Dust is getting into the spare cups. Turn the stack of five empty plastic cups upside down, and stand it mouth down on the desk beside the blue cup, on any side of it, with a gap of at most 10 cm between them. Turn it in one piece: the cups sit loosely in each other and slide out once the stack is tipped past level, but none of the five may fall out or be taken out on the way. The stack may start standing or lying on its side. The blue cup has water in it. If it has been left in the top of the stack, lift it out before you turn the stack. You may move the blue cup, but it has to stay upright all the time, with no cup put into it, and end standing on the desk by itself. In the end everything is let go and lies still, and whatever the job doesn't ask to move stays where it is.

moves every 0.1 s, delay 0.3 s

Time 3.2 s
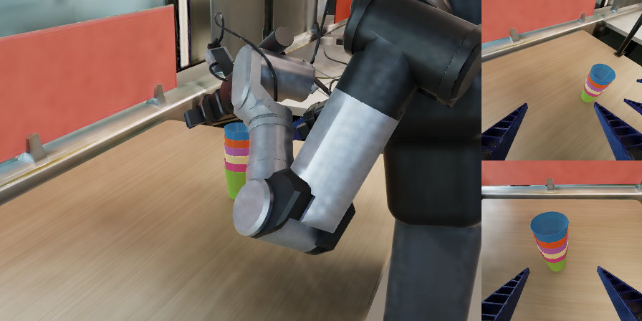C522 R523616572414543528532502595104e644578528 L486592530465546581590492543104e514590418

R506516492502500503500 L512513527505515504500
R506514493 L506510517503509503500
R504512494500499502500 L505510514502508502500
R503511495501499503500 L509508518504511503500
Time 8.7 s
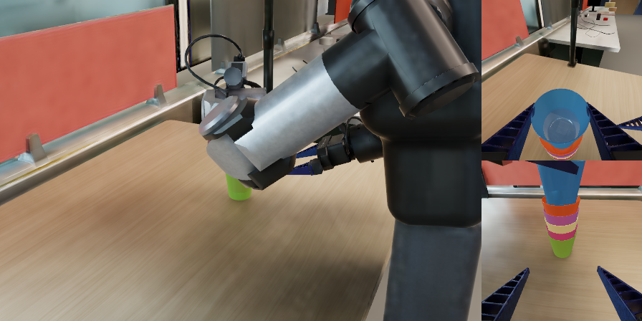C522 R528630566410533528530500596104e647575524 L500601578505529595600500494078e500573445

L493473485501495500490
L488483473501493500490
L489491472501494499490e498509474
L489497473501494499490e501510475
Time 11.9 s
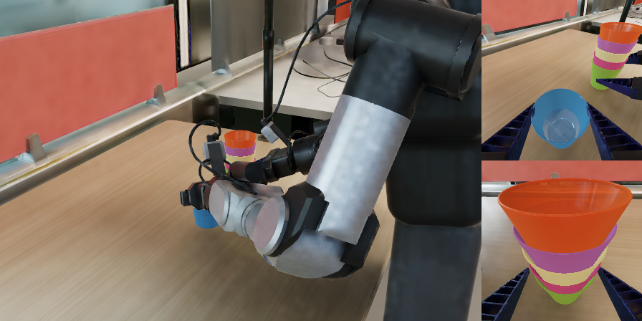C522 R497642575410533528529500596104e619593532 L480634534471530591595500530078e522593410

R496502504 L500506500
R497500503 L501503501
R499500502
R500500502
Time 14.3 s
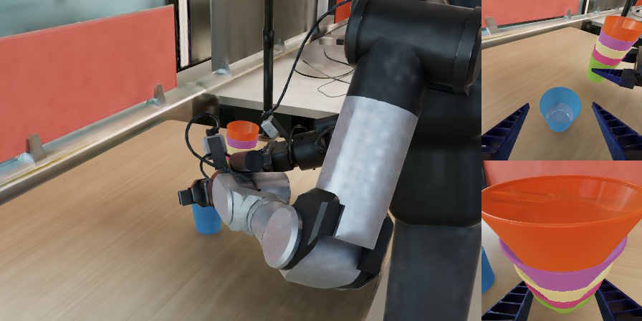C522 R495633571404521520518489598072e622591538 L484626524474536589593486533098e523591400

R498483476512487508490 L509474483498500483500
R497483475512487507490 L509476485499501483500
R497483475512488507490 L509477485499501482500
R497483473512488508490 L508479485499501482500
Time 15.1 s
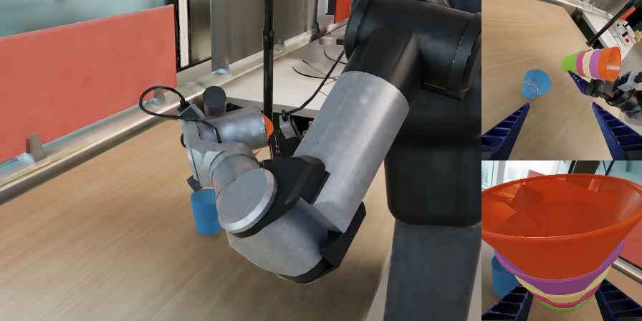C522 R493617551401497488491455589072e622584553 L493608510500549587573440534098e509576387

R496487474512488508490 L505487490499502483500
R496488474513488507490 L506487491500503482500
R496487474513488507490 L505489492499503482500
R496487475512488508490 L505491493499503483500
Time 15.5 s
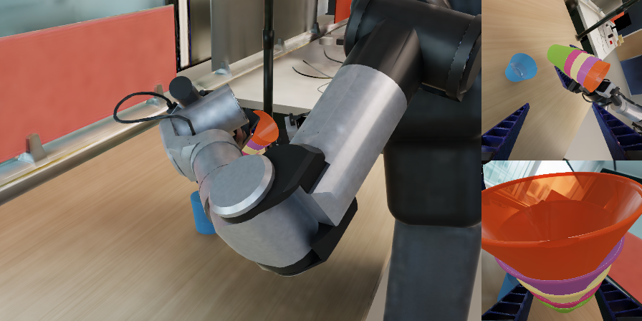C522 R492611540405490470482438576072e618582559 L498601506517547587555422532098e507572385

R496489476512488508490 L505491494500504483500
R496490478512489507490 L505492496500504482500
R496490479512489507490 L503492497500504482500
R496490481512489507490 L503494498499505483500
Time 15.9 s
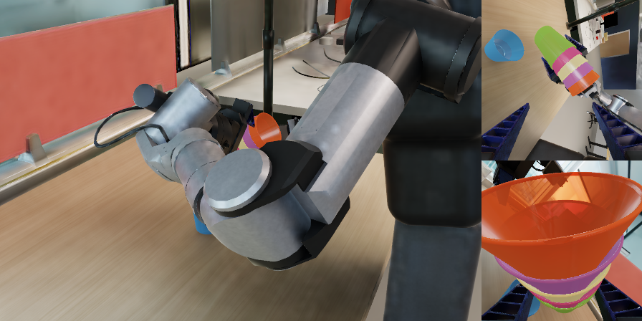C522 R490606530413487452478423560072e612580564 L501597502534541585533411530098e505572386

R496492485510490506490 L501495499499505485500
R497495490507493504490 L501497500500503490500
R498496491506494503490 L500499501500503491500
R498496491507493503490 L502498500499504490500
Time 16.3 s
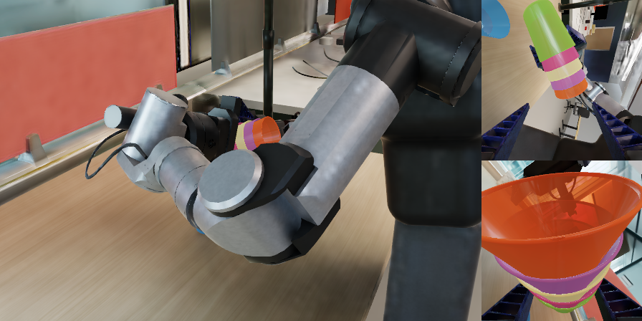C522 R489602522423489437479412542072e605578568 L503594501549531581512405529098e503573391

R497496493506494504490 L500498501499503491500
R498497495505495503490 L500499501500503493500
R499497495505495502490 L500499501500503492500
R498496495506494503490 L500498501499504491500
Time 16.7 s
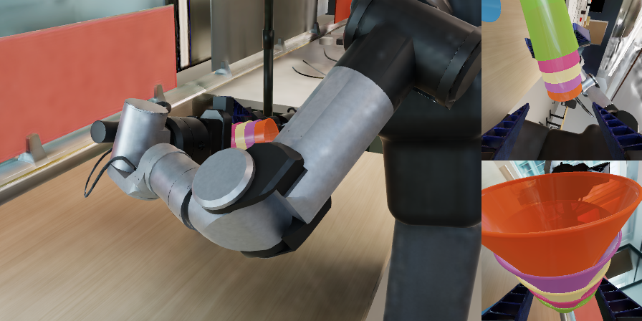C522 R488601519429491430480407532072e600576571 L504593501557524579501404529098e501574397

R497496495506494504490 L500499502499504490500
R498497496505495503490 L500499502499503492500
R499499498503497501490 L500500501499502496500
hold
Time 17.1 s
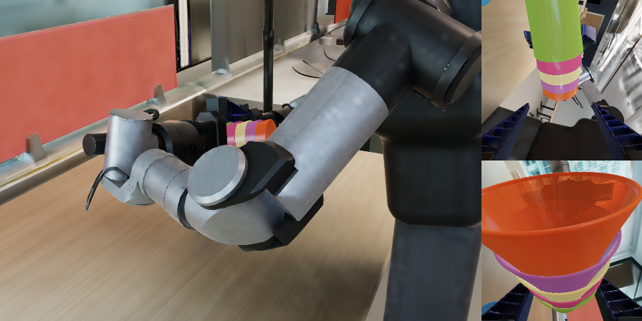C522 R487600517434494425482404523072e596574573 L504592501563518576492405530098e500575401

hold
hold
hold
hold
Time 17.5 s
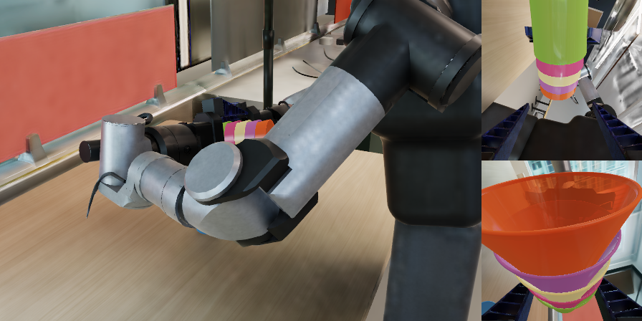C522 R487599517437496422483403519072e594573574 L504592501565515574487406531098e499576404

hold
L510504510500500501505
L518506519501500501505
L520506519
L511504510
L509503508
L509503510
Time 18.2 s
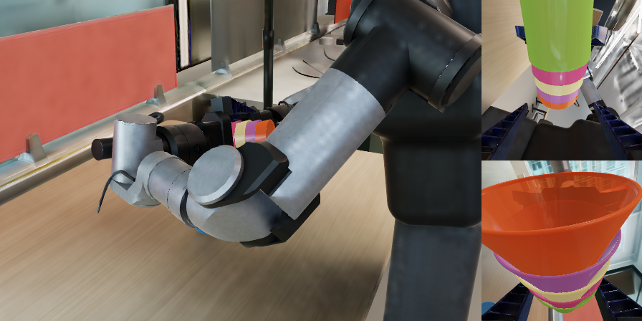C522 R487599516437496422483403519072e594573574 L509594508565515574488405530103e500577406

L510503509
L507502507
L506502506500499501500
L505502505
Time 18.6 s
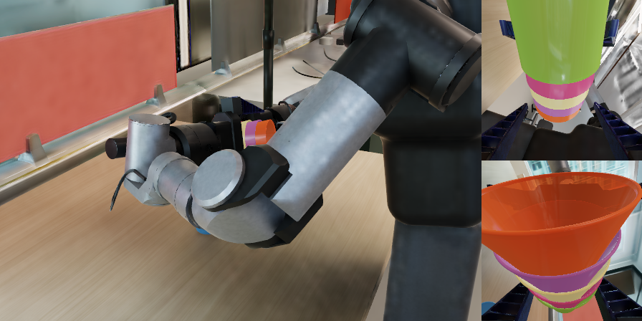C522 R487599516437496422483403519072e594573574 L513594511566515574488405530103e501579408

L505502504
L505502504
L505501504
L504501504
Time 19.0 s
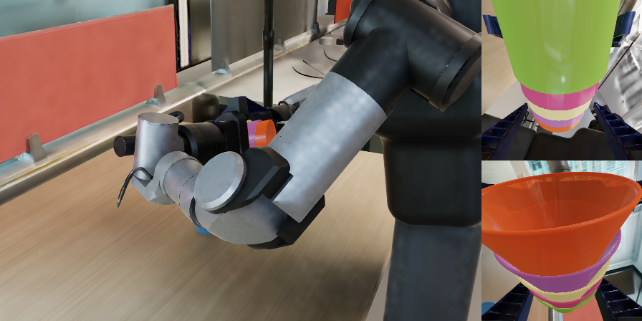C522 R487599516437496422483403519072e594573574 L515595514565516575489405530103e502580409

L502501502
hold
hold
hold
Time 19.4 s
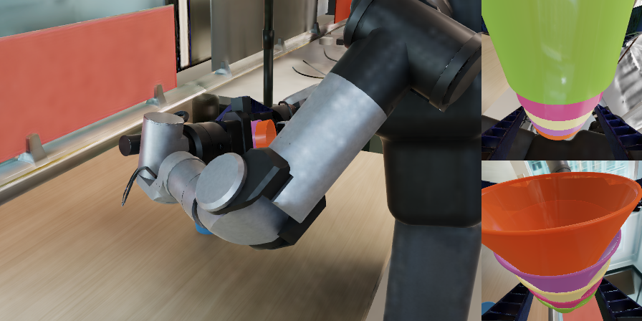C522 R487599516437496422483403519072e594573574 L516595515565515575489405530103e502580409

L500501500500500500460
L500501500500500500460
L500500500500500500460
L500500500500500500460
L500500500500500500460
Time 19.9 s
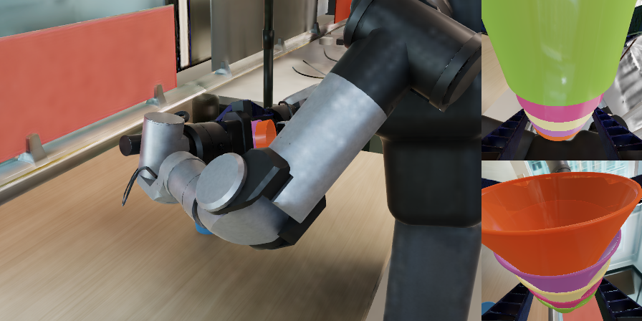C522 R487599516437496422483403519072e594573574 L516595515565516575489405530077e502581409

L500500500500500500460
R500497500502500506490 L500504500502500506490
R500493500504500512490 L500507500504500512490
R499491500504500514490 L500507500505500514490
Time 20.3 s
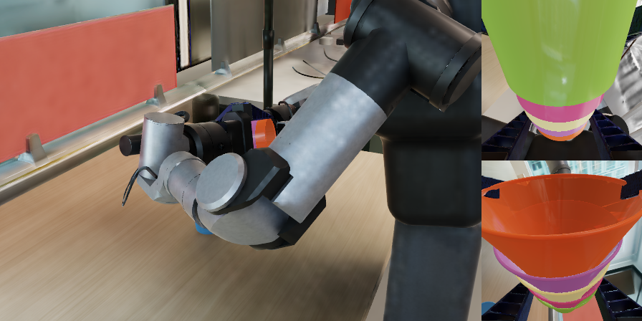C522 R487599516437496422483403519072e594573574 L516595515565516575489405530077e502581409

R499491500504500515490 L499507500505500514490
R499494500502501509490 L499503500502500508490
R500495501501501507490 L498503500502500508490
R501493500503500511490 L498505500504500511490
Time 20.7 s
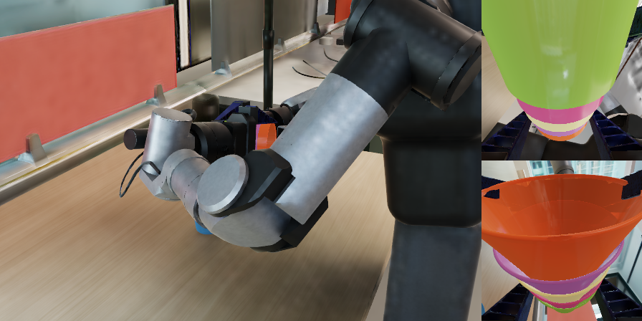C522 R487597516439489421502401512072e593576571 L517599515562523575507403523077e503581408

R500495500503500509490 L498504500503499509490
R500495500503500509490 L498504500503499509490
R501493500504500512490 L497504501504500511490
R500494500502500509490 L497503501503500508490
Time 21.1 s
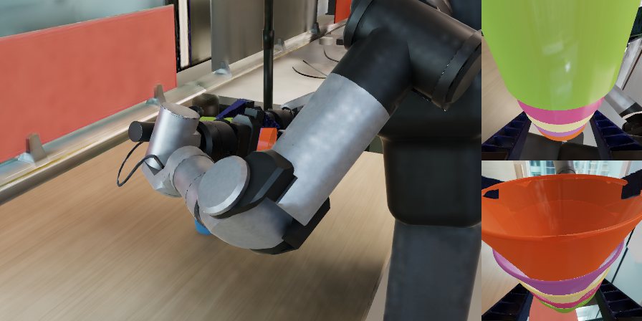C522 R487595516441485421513401509072e592579569 L517601515558527576519404520077e503580406

R500497500500500504490 L498501500501499504490
R500498500
hold
hold
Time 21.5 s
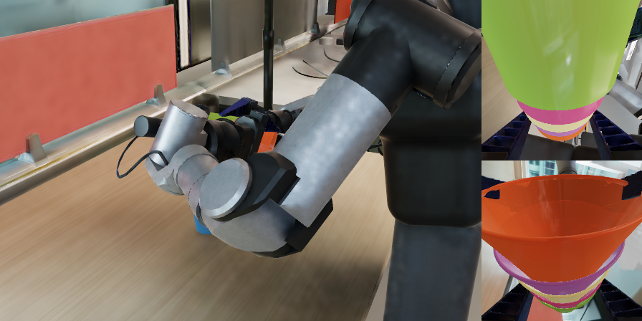C522 R488593516443481420525403506072e591580567 L516602515555531577530406516077e504580404

hold
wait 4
R500500500500500500528
R500500500500500500528
R500500500500500500522
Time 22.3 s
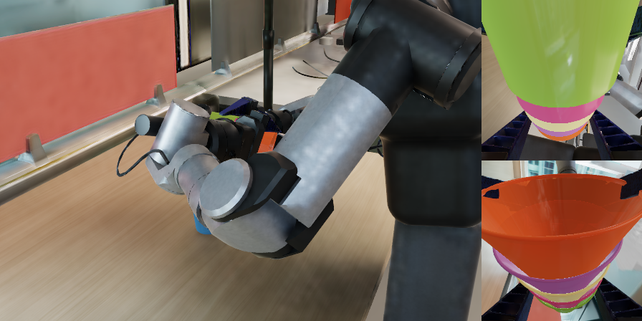C522 R487593516443480420525403506072e590580567 L516602515555531578530406516077e504580404

hold
hold
hold
hold
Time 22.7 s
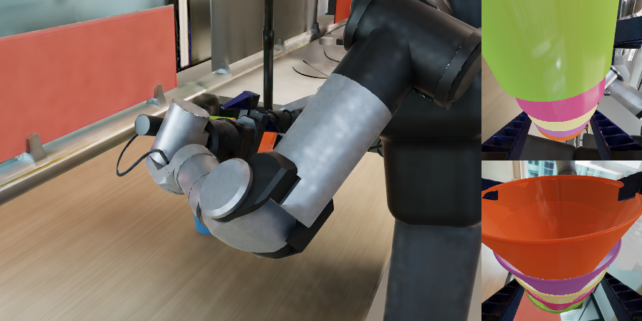C522 R487593516443480420526403506098e591580567 L516602515555531578530406516077e504580404

R508504512
R517506524
R520509531
R513506521
R514506520 L500506499501499503490
R520506524 L499512498501498507490
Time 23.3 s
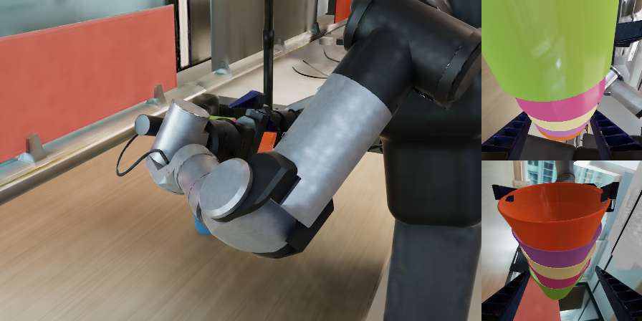C522 R493594523443480420526404506098e593579568 L516602515555531578530406516077e504580403

R516507521 L500510497501498506490
R513505514 L500515495501496510490
R515503511 L498524494502494516490
R514503510 L499525492502495517490
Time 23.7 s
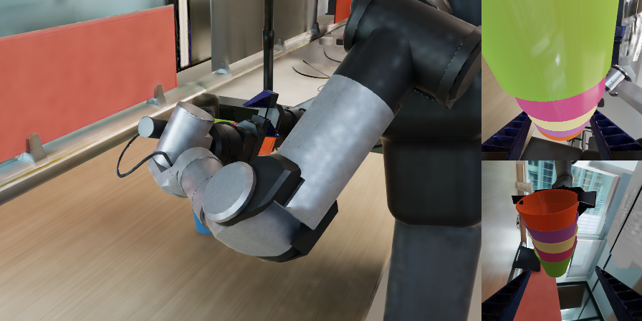C522 R500596532443480420526404506098e596577570 L515605515550534580536408516077e506581401

R512502507 L498523492502495517490
R511501506 L496522493502494518490
R511500505 L496521493502495518490
R509500504 L495520493502495517490
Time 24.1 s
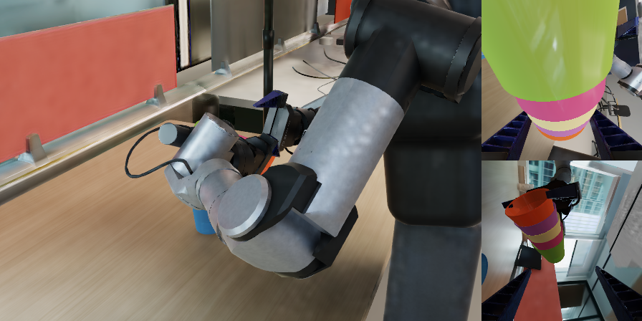C522 R505597535443480420526404506098e599576571 L512616512533542584557420518077e512582394

R507501504 L494520493501495517490
R504501503 L494520493501495518490
R501501502 L494519494502495518490e529509493
Re504502497 L494521494502496517490
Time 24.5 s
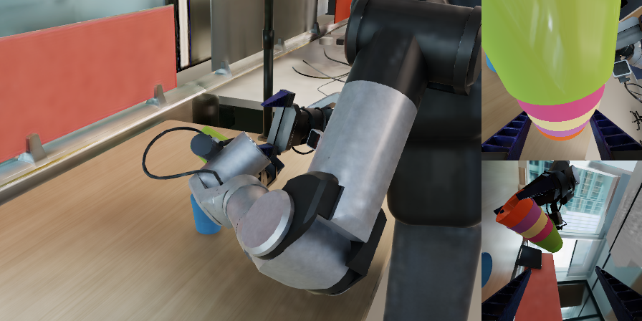C522 R509597537443480420526404506098e601576571 L508625509513547587575438523077e520584387

Re504502497 L492522494502496517490
L491524494502495517490
L492526494501495517490
L492527494501496516490
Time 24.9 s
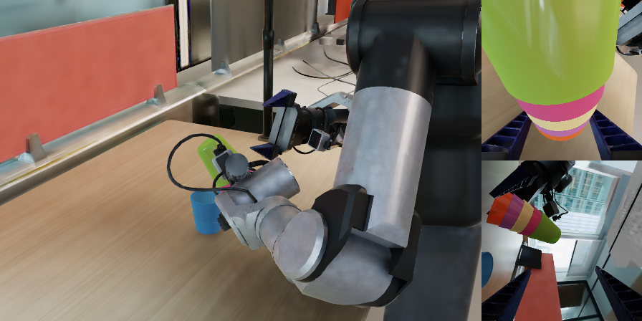C522 R509597537443480420526404506098e602576571 L503633507493546589588461527077e530587385

L493524495501497513490
L495520496501498510490
L497515498501498508490
L497513498500499507490
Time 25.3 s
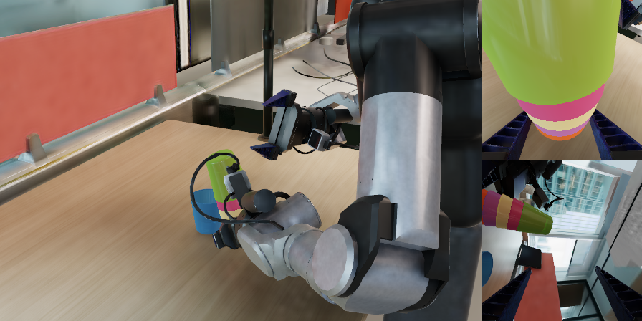C522 R509597537443480420526403506098e602576571 L499644504477540589593483532077e538589385

L498511499501499505490
L499509499501499504490
L499506500500500504490
L499505500500500504490
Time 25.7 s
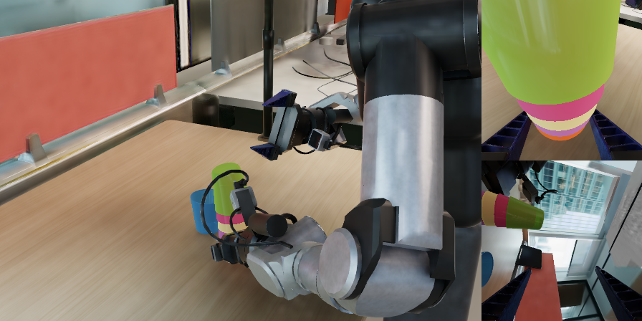C522 R509597537443480420526403506098e602576571 L497649503471536588594492534077e540590387

L499505501501500503490
L499505501501500503490
L499505500500499503490
L500502501
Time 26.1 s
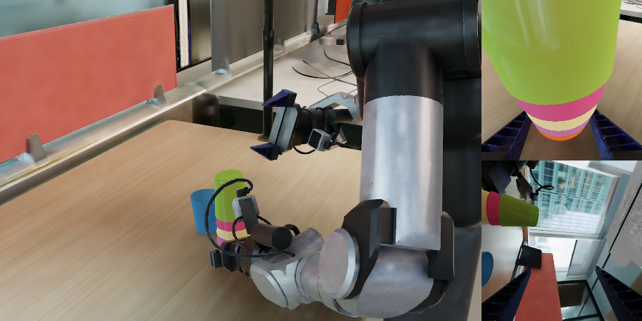C522 R509597537443480420526403506098e602576571 L496652502469534588594497534077e540591388

hold
hold
hold
hold
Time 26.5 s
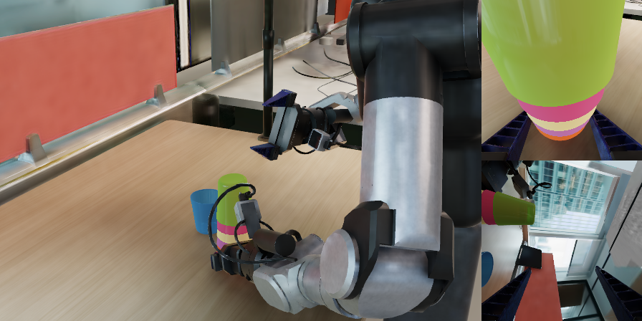C522 R509597537443480420526403506098e602576571 L496653502467534588594500535077e541591389

L501502501
L501504501
L501505500
L500504501
L500505501
L500505501
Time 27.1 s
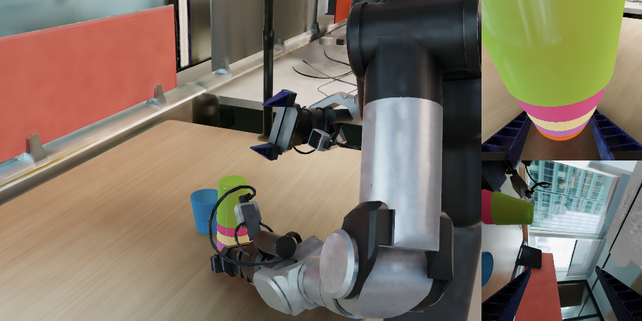C522 R509597537443480420526403506098e602576571 L496654502467534588594500535077e540592389

L500505501
L500505501
L501506500
L500500500500500500490
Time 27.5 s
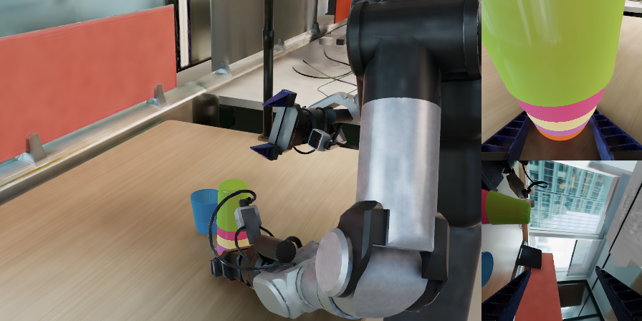C522 R509597537443480420526403506098e602576571 L496656503467533588594500535077e539592390

L500500500
hold
hold
hold
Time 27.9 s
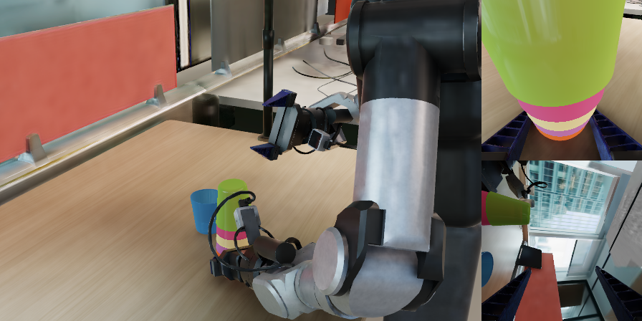C522 R509597537443480420526403506098e602576571 L496656503467532588594500535077e539592391

L500501500500500500522
L500501500500500500522
L500501500500500500518
hold
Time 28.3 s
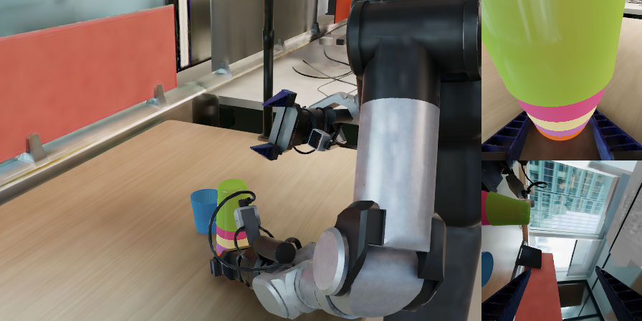C522 R509597537443480420526403506098e602576571 L496656503466532588593500535080e539592391

hold
hold
hold
L507488482
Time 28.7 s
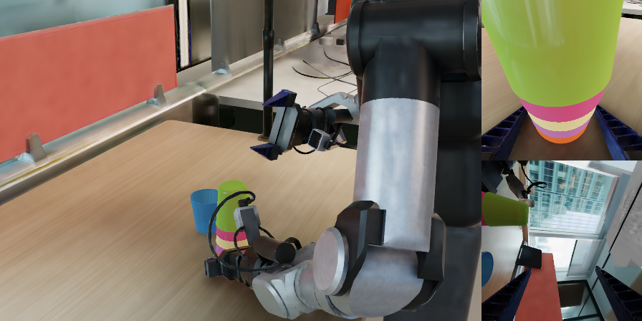C522 R509597537443480420526403506098e602576571 L496656503466532589593500536098e540591388

L514476464
L514465461
L513458467
L509452474
L507449479
L503467489
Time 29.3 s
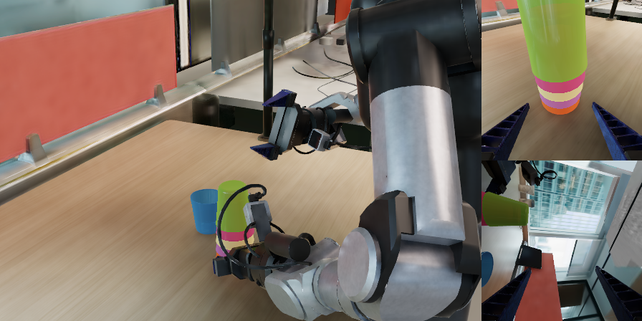C522 R509597537443480420526403506098e602576571 L501644489467533588594500535098e546583376

L501488497
L500498500
L499498500
L499498500
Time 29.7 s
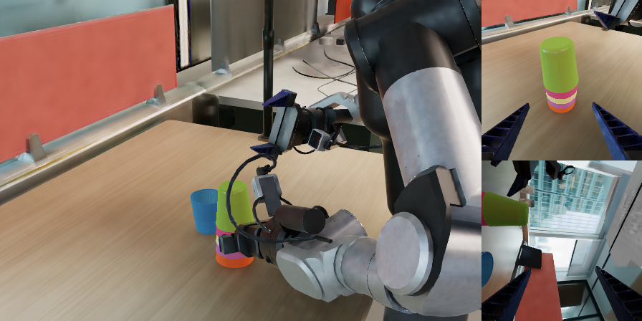C522 R509597537443480420526403506098e602576571 L504632483467533588594500535098e551575368

L499498500
hold
hold
hold
hold
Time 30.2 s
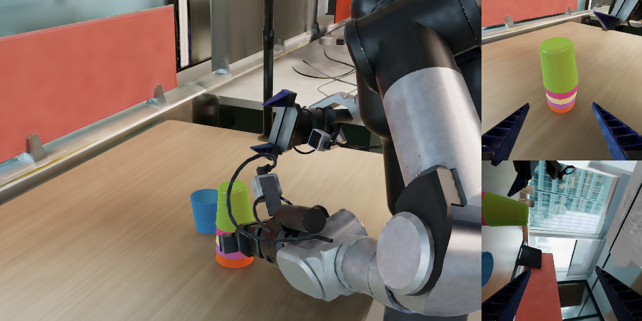C522 R509597537443480420526403506098e602576571 L503631483467532588594500535098e551575368

hold
hold
hold
hold
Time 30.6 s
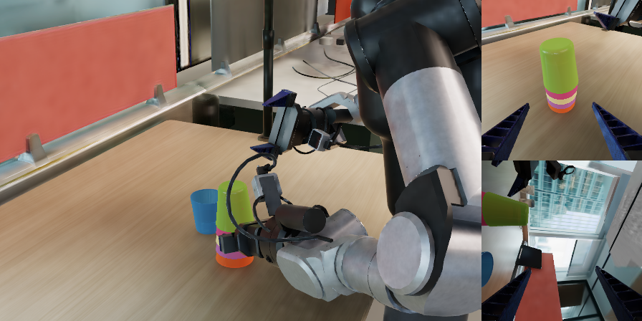C522 R509597537443480420526403506098e602576571 L503631483466532588593500535098e551575368

hold
hold
hold
hold
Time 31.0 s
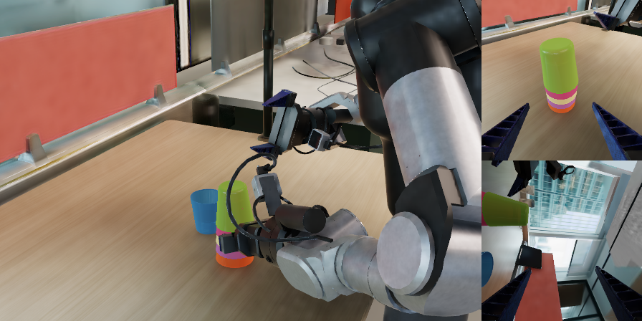C522 R509597537443480420526403506098e602576571 L503631483466532588593500535098e551575368

hold
hold
hold
hold
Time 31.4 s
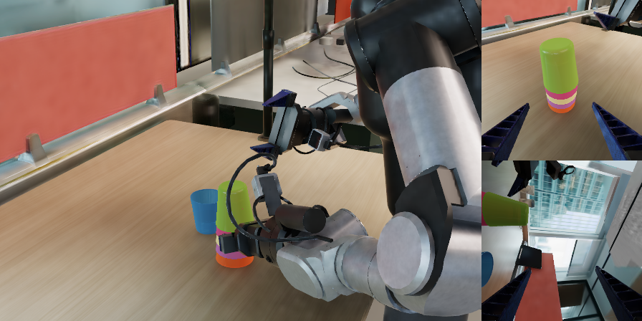C522 R509597537443480420526403506098e602576571 L503631483466532588593500535098e551575368

done
